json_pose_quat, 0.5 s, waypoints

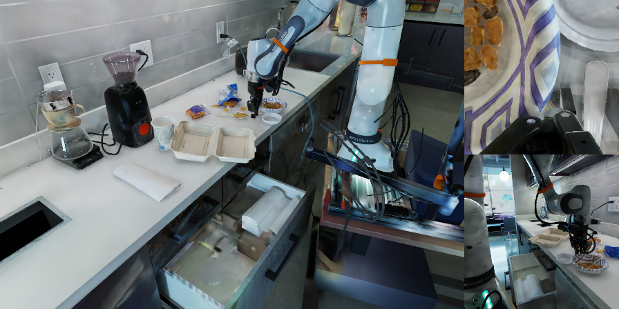R 465 -103 13, 0 0 -100, 15 99 0, 26. Camera 173 1139 630, 26 -79 -56, -95 -31 0
{"arm": {"position": [0.465, -0.103, 0.013], "rotation": [0.001, 0.075, 0.997, 0.000], "gripper": 0.026}}

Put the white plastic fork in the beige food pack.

{"arm": {"gripper": 0.000}}
